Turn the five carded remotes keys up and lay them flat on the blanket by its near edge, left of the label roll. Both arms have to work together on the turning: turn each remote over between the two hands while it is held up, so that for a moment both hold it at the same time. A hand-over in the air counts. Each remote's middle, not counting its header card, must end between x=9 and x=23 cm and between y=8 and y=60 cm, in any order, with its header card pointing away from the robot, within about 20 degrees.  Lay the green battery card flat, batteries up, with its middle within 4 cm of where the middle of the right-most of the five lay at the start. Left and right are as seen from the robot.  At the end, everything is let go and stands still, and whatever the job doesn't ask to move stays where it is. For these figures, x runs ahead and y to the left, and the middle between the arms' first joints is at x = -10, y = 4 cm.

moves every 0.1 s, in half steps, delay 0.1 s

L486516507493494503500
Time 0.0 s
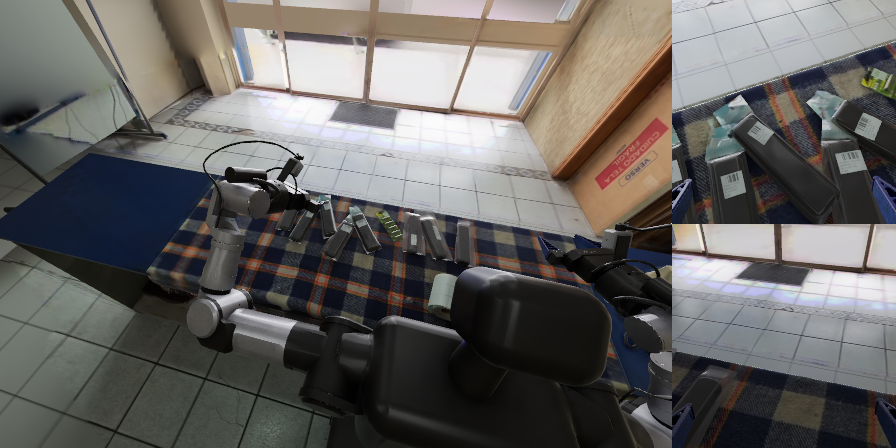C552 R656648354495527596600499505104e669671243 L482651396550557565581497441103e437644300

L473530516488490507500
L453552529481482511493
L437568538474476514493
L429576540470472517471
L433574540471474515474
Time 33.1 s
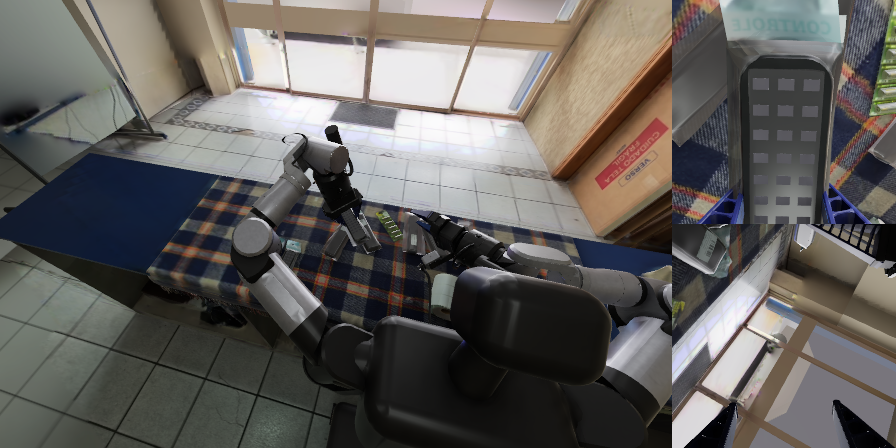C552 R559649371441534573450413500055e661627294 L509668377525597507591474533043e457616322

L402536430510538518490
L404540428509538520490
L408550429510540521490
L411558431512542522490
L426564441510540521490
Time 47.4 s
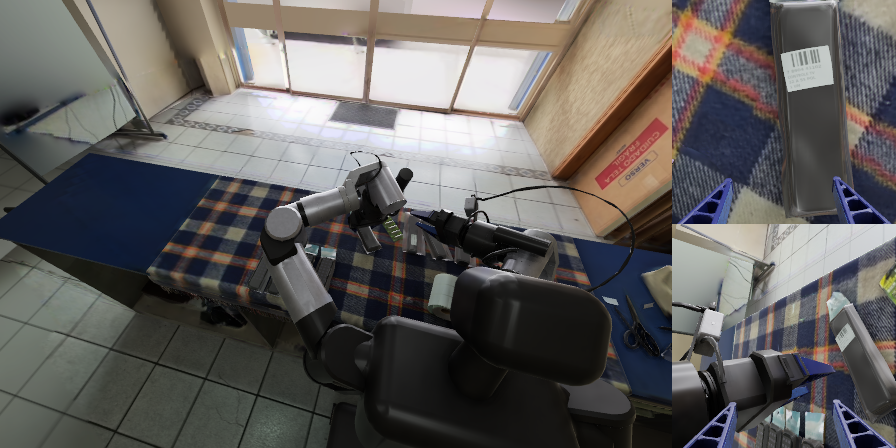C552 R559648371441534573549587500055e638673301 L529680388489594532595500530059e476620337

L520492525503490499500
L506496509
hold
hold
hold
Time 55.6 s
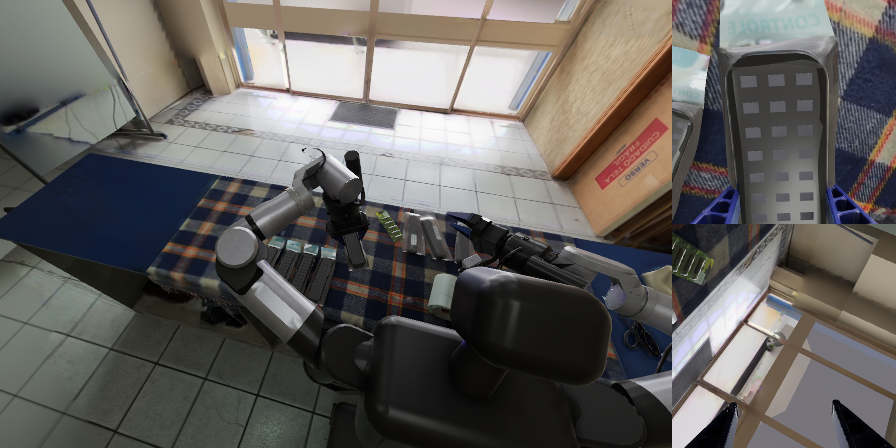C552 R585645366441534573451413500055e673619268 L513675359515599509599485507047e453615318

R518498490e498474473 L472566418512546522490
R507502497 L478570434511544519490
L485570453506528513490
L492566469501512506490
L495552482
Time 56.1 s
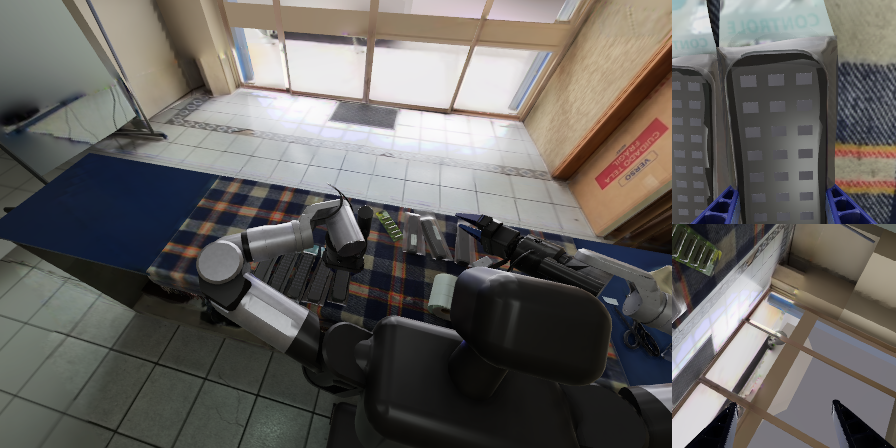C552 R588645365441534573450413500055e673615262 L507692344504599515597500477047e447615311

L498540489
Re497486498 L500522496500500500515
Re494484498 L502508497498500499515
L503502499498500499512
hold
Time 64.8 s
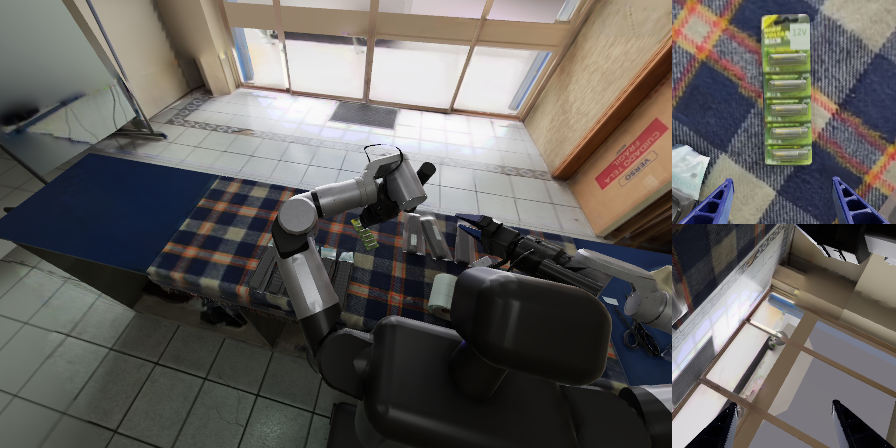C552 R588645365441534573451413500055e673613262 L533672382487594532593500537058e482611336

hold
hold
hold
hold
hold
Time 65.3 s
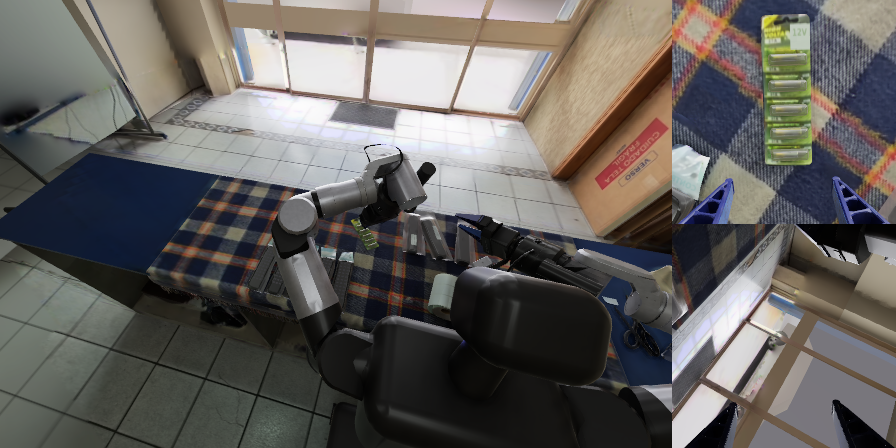C552 R588645365441534573451413500055e673613262 L533672382487594532593500537058e482611336

done
